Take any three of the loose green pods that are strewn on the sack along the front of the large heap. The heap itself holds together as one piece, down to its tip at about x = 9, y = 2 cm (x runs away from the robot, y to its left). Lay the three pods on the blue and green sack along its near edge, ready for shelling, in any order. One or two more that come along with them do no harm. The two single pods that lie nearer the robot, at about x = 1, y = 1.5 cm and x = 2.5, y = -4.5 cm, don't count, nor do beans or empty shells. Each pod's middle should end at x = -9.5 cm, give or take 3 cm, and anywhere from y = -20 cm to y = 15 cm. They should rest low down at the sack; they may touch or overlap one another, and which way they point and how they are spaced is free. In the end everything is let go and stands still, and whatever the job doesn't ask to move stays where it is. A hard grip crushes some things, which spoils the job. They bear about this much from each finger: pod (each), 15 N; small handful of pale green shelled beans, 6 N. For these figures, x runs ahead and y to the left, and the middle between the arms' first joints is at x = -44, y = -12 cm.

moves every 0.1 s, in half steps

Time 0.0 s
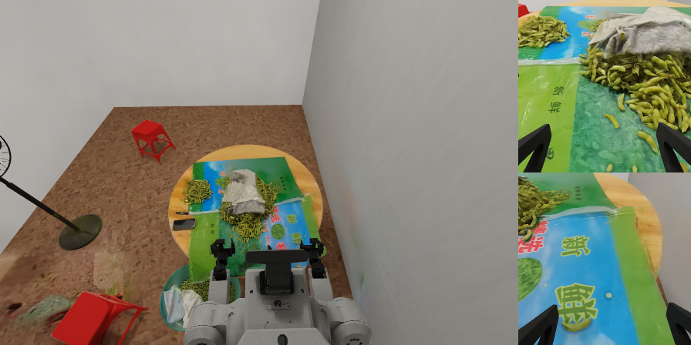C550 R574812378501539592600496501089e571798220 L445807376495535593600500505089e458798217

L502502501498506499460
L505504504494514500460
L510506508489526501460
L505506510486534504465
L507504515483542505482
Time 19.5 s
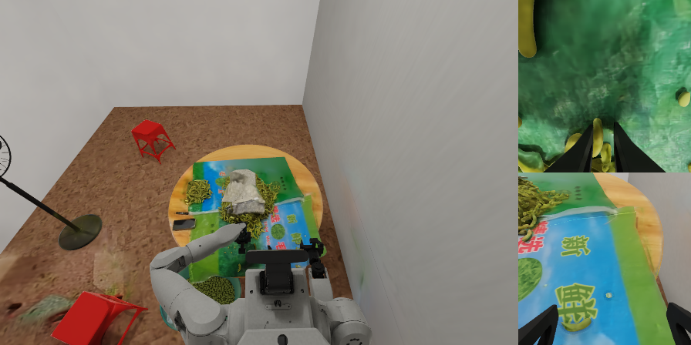C550 R574812378501539592600496501089e571798220 L472842384500600499400500499017e390759321

L505500504
L506498500e499492508
L506498502e499492508
L506498502
L504498501
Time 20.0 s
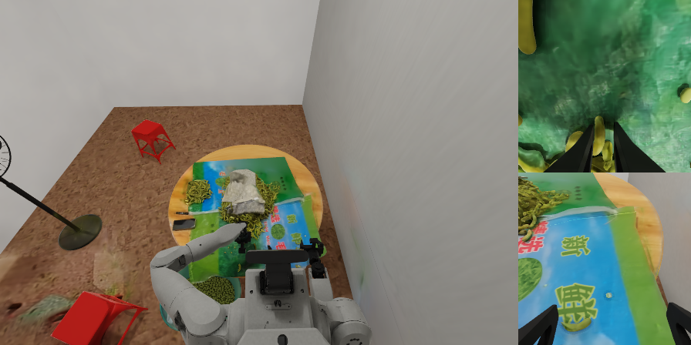C550 R574812378501539592600496501089e571798220 L473842385500600499400500501017e390758322

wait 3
L504502499
L504500501500500500491
L502500501500500500491
L500500500500500500495
hold
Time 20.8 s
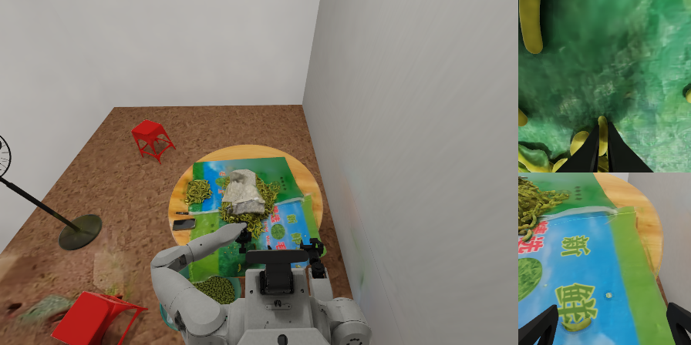C550 R574812378501539592600496501089e571798220 L473842385500600499400500501007e390758322

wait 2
L499498497
L499492496
L499468496
L499444496
L497454503
L495476513
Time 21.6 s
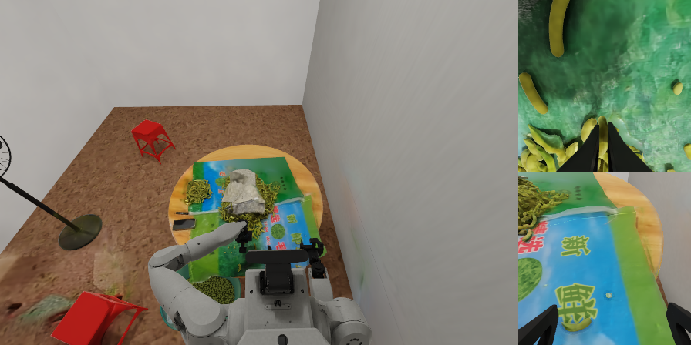C550 R574812378501539592600496501089e571798220 L474835384501600498400501501007e388756322

L495496507
hold
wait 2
L503496480497504501500
L508490458497510501500
L514484424494516500500
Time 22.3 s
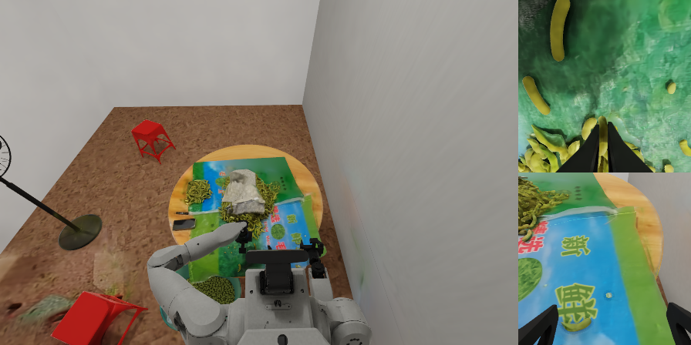C550 R574812378501539592600496501089e571798220 L475833380500600498400500504007e387755321

L517482402492522499500
L520488382489526501500
L521496372489528501500
L521514385489526501500
L514530403491522501500
